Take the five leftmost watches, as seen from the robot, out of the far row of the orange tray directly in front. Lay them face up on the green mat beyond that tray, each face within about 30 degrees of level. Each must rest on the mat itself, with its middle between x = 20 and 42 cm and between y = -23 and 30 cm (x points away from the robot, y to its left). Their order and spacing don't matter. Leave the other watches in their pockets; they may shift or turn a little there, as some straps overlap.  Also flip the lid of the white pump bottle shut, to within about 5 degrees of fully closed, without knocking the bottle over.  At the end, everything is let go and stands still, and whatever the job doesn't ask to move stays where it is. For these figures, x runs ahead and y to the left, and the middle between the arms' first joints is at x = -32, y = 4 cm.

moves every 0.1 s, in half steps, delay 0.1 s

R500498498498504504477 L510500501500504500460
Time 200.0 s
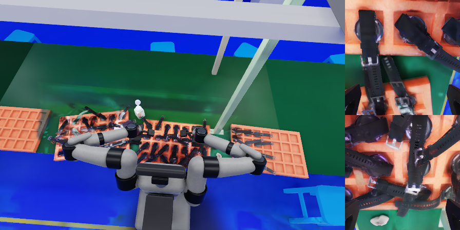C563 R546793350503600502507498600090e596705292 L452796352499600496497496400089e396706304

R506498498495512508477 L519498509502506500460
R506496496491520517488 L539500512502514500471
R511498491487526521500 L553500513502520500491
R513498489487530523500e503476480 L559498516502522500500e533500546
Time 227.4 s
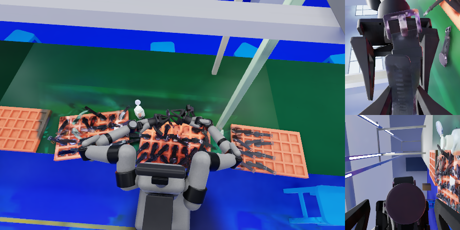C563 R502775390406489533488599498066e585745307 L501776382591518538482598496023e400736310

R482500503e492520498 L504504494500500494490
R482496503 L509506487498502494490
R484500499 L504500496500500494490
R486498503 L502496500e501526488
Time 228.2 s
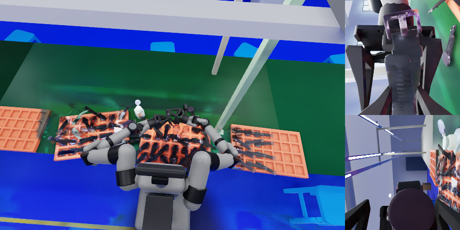C563 R498775392406490533488599498066e583748308 L502777381592514538487599495023e400744307

L498496504e502518492
R494502494 Le501518490
R494498498 L502502496
R494498498 L504506494
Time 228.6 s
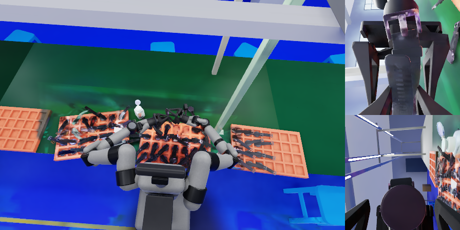C563 R498775392406490534488599497066e583749307 L501776382591513539488599496023e401745306

R496500498
hold
hold
hold
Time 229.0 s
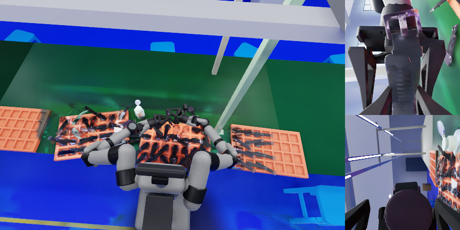C563 R498775392406489533488599497066e583749308 L501776381591513539488599496023e401746306

hold
hold
hold
R500504500500500500466
R500508500500500500466
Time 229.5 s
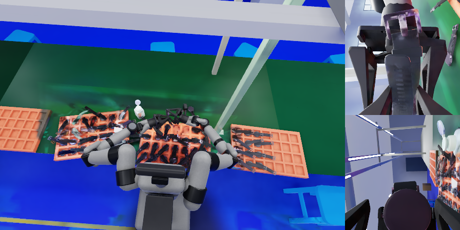C563 R497775392406490533488599497060e583749308 L502776381591513539488599496023e401746306

R500504500500500502479
R498498500500500502490
R498498500500500502490
R498498500500500502490
L496500498500500500516
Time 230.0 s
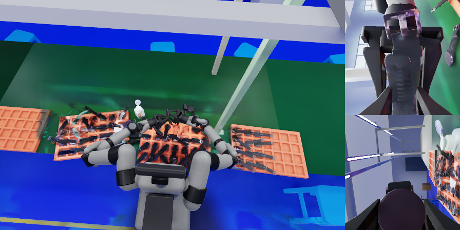C563 R497776391406490533488599497044e582750308 L502776381592512538488599496023e401746305

L494500498500500498516
R500500504502500498490 L477500491500500502513
R506506508503500492490 L465498484e478488475
R513518521509500477490 L469506486497504514500e481482481
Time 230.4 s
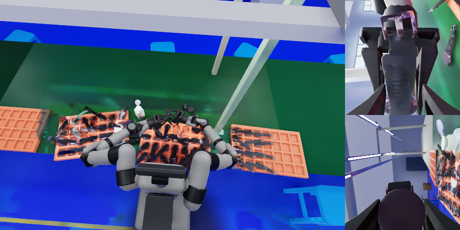C563 R497777392406490533489599497044e582749308 L498776380591514538486599497037e399744305

R518524533512500467490 L485520487491508525500
R523524541516502461490e493488520 L497524488490512533500
R523524543516502461490e491486521 L500516496492514535500
R523528543516500461490 L502516500492514535500
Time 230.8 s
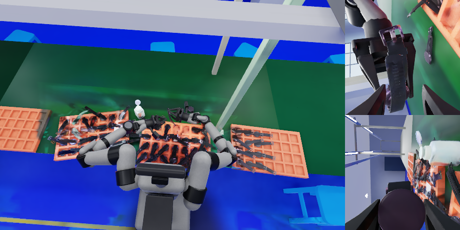C563 R500782397406508533510599505044e581747311 L497780378590531531469595493037e397741304

R523526543516500459490 L504520500490512533500
R521524543516500459490 L502522500490512533500
R521524543516500461490 L504520500490512535500
R523528541514502461490 L504518502492512535500
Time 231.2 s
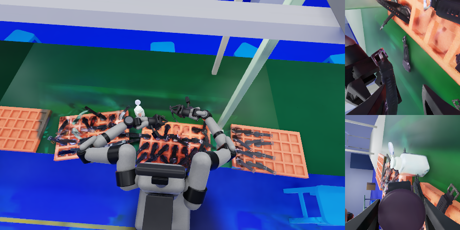C563 R505788406412532535539590517044e578743316 L497786377580558519443582491037e399737310

R523528541514502461490 L506516500492514533500
R526528538516500461490 L504518500492514533500
R528530536516500459490 L504518500490512535500
R532532534516500459490 L506518500490512533500
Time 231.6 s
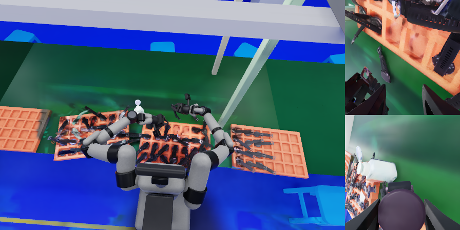C563 R510795413423551539562574525044e575740320 L497791376564577508424564492037e404735316

R534534532516500461490 L506516500492514533500
R536534530516502461490 L506518500492514533500
R538534530516502461490 L508516500492514533500
R536532530516500461490 L508516500492512535500
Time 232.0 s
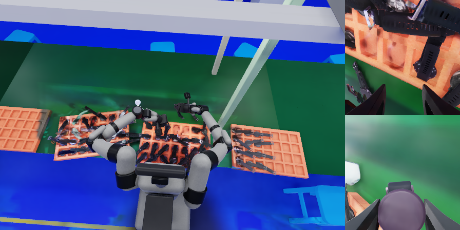C563 R516803418439566545579552531044e572739323 L498796375544590497410543497037e411734323

R536532532516500461490 L508516498492512535500
R534534530516502461490 L508520498490514533500
R528534526516502463490 L506524500490514531500
R517522517510500475490 L506516500495508520500
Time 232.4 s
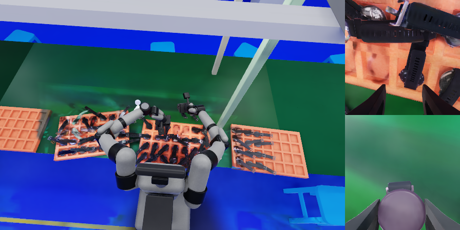C563 R522809423456574551589529535044e569738325 L498801375522597490403523502037e418733330

R513518513509500481490 L506514498497506514500
R515518515509502481490 L500518498495506514500
R513522509507502482490 L498522498495506514500
R508518507505500486490 L504516496497506512500
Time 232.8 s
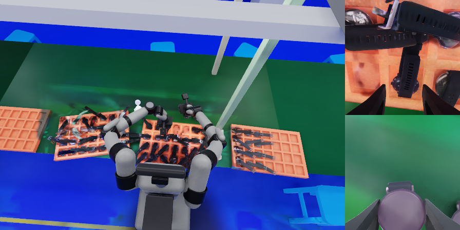C563 R525814425467577555592514536044e566739327 L498806374509598485401510507037e425733333

R508512507505500488490 L502512498497504510500
R508508505505500492490 L500506500498502506500e515484509
R506506506504500494490 L498506500498502506500e513480509
R508508505504502494490 L502502502
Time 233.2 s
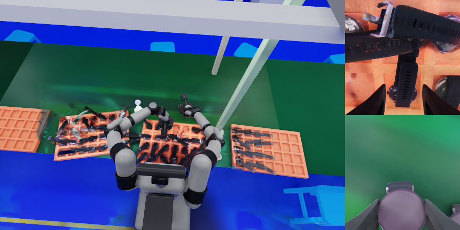C563 R525816426471577557593508537044e564740327 L497809373502599484401503510037e429733335

R508508505503502492490 L504502502498500504500
R508508505505500492490 L500506500498502506500
R508510503503500492490 L500508498498502506500
R508508502502502494490 L500504500e512484507
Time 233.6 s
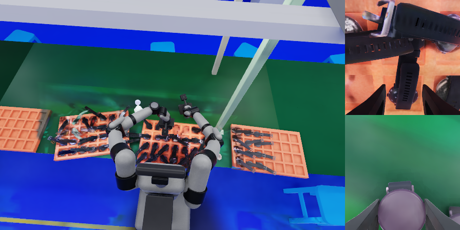C563 R526818427474577558593503537044e563740328 L498810374500599483401501510037e431732336

R506504502 Le510482505
R504500502 L500496504
R506500502 L504494504
R508500502 L504496502
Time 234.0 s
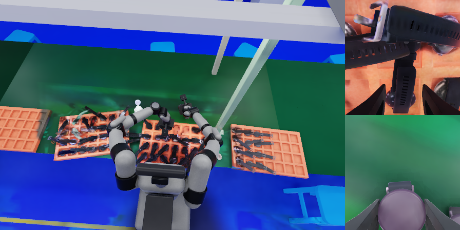C563 R526818427475577558593503536044e562741328 L497810373497599483401499511037e432730337

R508500502 L504498502
R506500502
R504500502
hold
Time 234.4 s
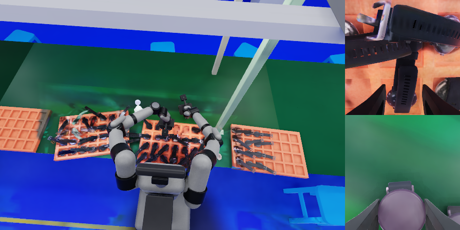C563 R526819427476578558593502536044e562741328 L497810373498598483401500511037e432730337

hold
hold
R500502500 L500504502500500500507
R500504500 L500508502500500500507
R500506500 L498510504500500500505
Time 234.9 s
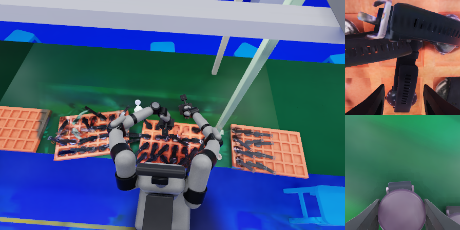C563 R527819427476577559593501536044e562741328 L498810374498598483401500510043e433730337

R498506500 L498510502
R496504498 L498514502
R496504498 L498516500
R496502500 L500514500
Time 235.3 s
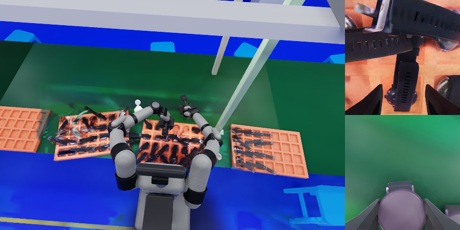C563 R527819427477577559593501536044e562741328 L498812375498599483401500510043e434731337

R496504500 L500512500e508498503
R496504500 L500512498e508500502
R496504500 L496514498
R496504500 L496512500
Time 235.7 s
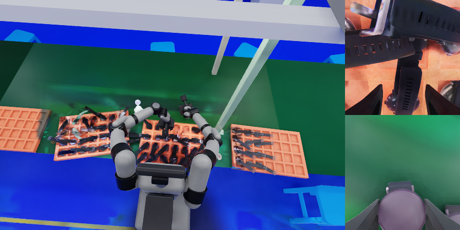C563 R527820427477578559593500536044e561741328 L498814375499598482401500510043e435732337

R496504500 L498512500
R494504500 L498514498
R494504500 L498516498
R494504500 L498512498
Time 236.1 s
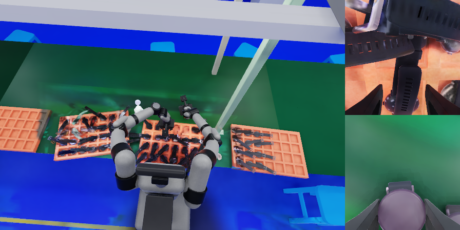C563 R527821427478578559593500536044e561742328 L498816375498599483401500510043e435732337

R494506500 L500510498
R496508500 L500512498
R496510498 L498510498
R496508500 L498506498
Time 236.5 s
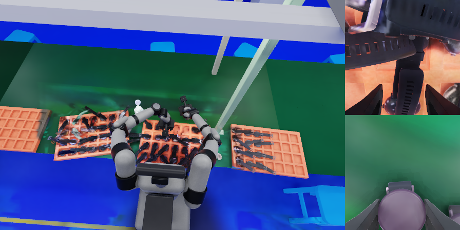C563 R527823427478578559593500536044e560742328 L498817375499598483401500510043e435733337

R494508500 L498504498
R500500500500500500490 L500500500
R500500500
hold
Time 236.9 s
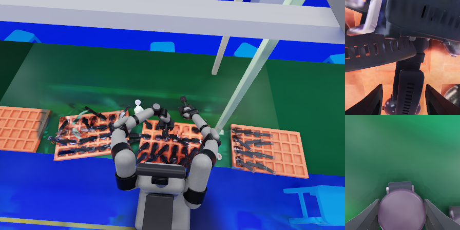C563 R527823427478578559593499536044e560742328 L498817375499599483401500510043e436733337

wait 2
R498500500500500500524 L496504500500502500464
R500500500500500500524 L494506498500502502464
R500488498500500500517 L494506498500500502477
R502478494 L496504498502500502485
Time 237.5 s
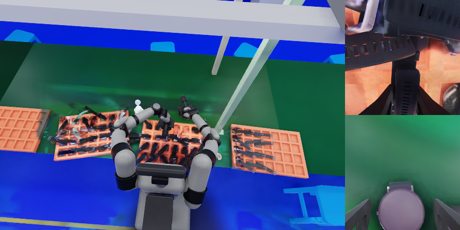C563 R527823427478578559593499536065e560742328 L498817375498599483401500511023e435733337

R502462492498500506500 L498496496512500499485
R509458489495502508500 L496490496522500499485
R505462492491502519500 L494484496524500499490
R494472492490502529500 L492480502524500499490
